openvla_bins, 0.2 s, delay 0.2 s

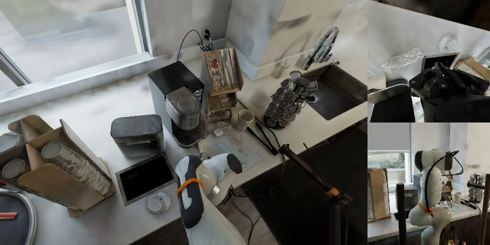R -16 266 835, -52 39 76, -75 22 -63, 12. Camera 958, 0 -57 -82

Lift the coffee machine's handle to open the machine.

139 105 120 157 123 122 0
